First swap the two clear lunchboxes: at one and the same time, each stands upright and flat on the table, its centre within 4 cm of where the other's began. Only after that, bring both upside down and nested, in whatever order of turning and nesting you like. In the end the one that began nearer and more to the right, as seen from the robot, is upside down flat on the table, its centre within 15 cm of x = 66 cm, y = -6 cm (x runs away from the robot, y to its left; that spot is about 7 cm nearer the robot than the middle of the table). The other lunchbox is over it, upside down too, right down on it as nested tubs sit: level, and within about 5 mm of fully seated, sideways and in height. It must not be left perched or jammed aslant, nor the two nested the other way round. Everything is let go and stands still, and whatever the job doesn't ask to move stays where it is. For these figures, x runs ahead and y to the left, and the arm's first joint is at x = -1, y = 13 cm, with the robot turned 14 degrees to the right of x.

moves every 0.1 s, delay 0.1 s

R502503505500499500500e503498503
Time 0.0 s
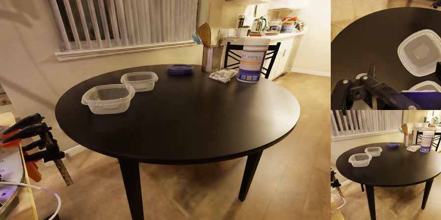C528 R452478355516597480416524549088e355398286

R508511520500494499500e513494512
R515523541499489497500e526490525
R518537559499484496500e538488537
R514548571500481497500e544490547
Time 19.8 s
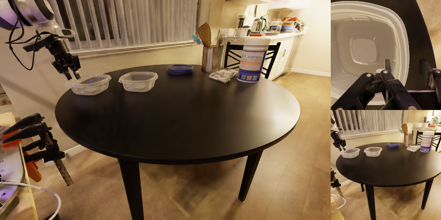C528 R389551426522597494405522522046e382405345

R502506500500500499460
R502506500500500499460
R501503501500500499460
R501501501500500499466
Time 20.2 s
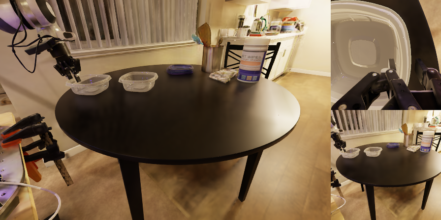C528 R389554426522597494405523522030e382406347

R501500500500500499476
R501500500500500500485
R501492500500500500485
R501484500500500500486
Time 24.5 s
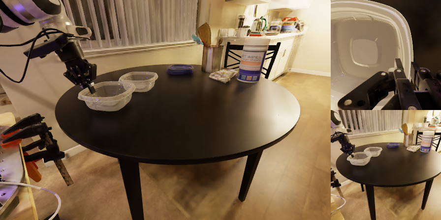C528 R429552380524597494405524521015e387396322

R502506501500500500531
R501504500500500500531
R501502501500500500531
R501501501500500500522
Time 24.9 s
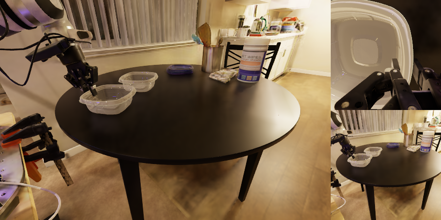C528 R429554380524597494405524521029e388397324

R498489501500500500514
R495478501500500500505
R491463501
R488458501
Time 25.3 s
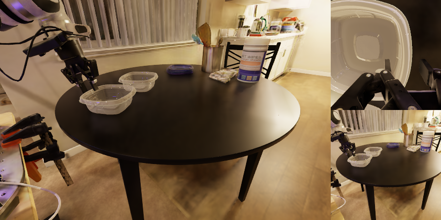C528 R428547381524597495405525521047e384396319

R492475500
R497494499
R500506499
R501502502
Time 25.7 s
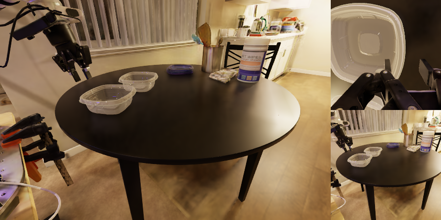C528 R425539381524597494405525521047e376393309

hold
hold
hold
R502499504e502500503
R508497516e507501511
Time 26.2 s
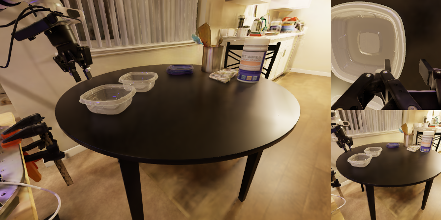C528 R426539381524597494405525521047e377394311

R515496532e514503523
R521496546e520506534
R523497555e523509540
R522497561e523513542
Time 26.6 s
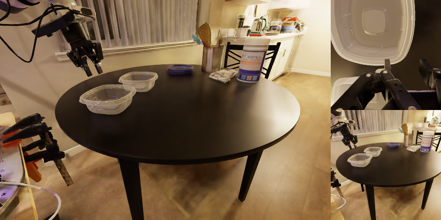C528 R433537396524597495405525521047e382396319

R520499563e523516543
R518502560e522519541
R516505554e520520537
R512506545500501501500e516519531
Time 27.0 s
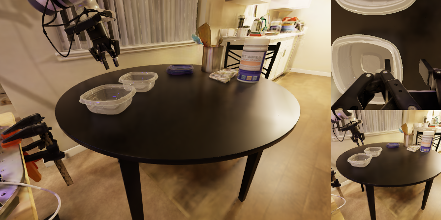C528 R441537421524597495405525521047e391402336

R508505535e512516523
R503503520e507510513
R500501507e502504505
hold
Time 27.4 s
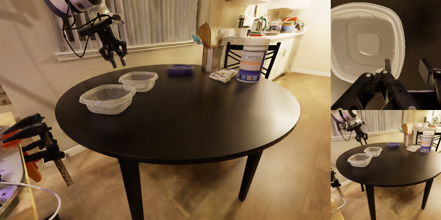C528 R444538433524597494406525522047e395408344

hold
hold
hold
hold
hold
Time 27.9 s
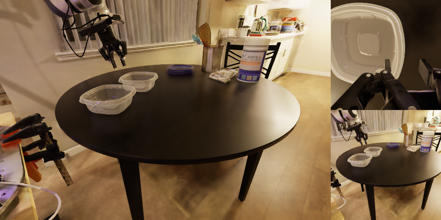C528 R444538433524597494406524522047e396408345

R503512500
R505523499
R507528500
R506522501
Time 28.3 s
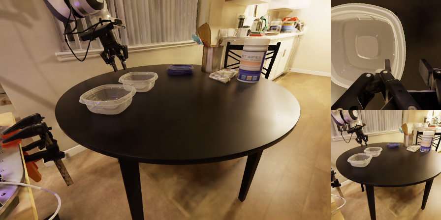C528 R445544432523597494405524522047e397410347

R505514502
R504513501
R504511501
R503509501
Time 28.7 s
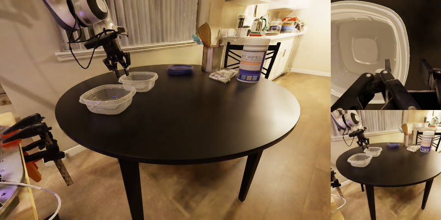C528 R447552432523597494405524522047e399413350

R502506501500500500460
R502506501500500501460
R502504501500500500460
R501502501500500500466
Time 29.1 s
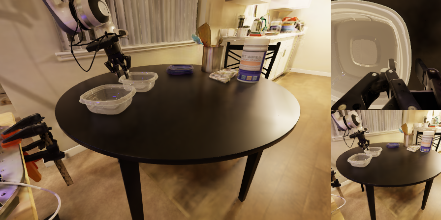C528 R447553432523597494405523522030e400414351

R500500501500500500475
R500500501500500500484
R500493500500500500486
R500485500500500500486
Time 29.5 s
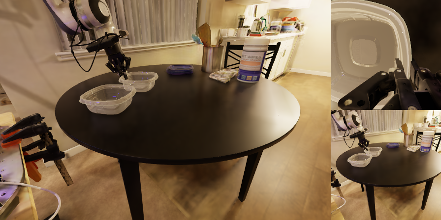C528 R447553432523597494405523522015e400414351

R500475499500500500486
R499471499
R499466499
R499462499
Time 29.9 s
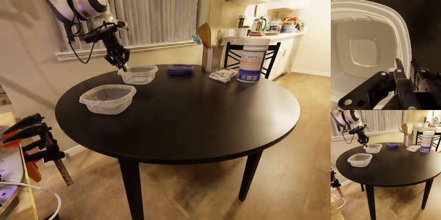C528 R448543432523597495405524522015e398410347

R499476499
R499494499
R499507500
R501503501
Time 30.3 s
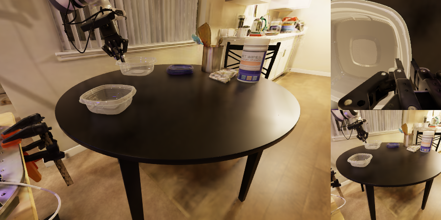C528 R447535432523597494405523522015e395406343

R501497500
R499498499
hold
hold
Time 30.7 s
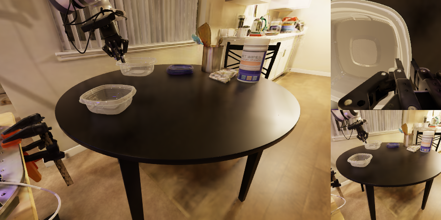C528 R447535432523597494405523522015e396406343

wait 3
R496500489
R492500477
R489499468500500499490
R489499468
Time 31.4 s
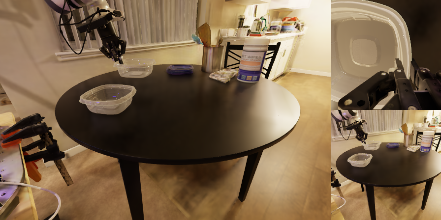C528 R445535426523597494405524522015e394404339

R489500469
R489500468
R489499467
R489499468
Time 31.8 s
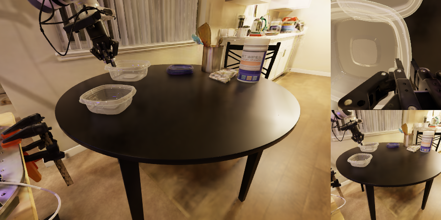C528 R440535411524597494405524522015e388399330

R489500469
R489500469
R489499468
R489499468
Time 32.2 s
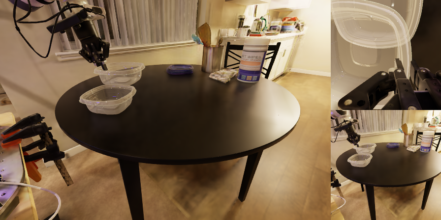C528 R436535400524597494405524522015e384396322

R494499481
R495500484
R495500484500500499490
R493500479
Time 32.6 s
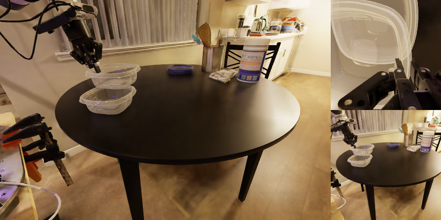C528 R433535391524597494406525522015e380394316

R496498488
R498499492
R498500492
R496500489
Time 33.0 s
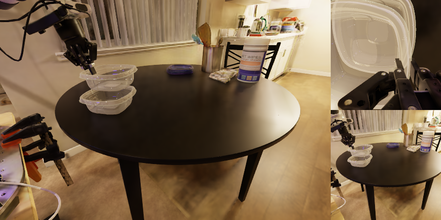C528 R431535386525597494406526522015e377394311

R497499491
R498499493
R498500494
R498500493
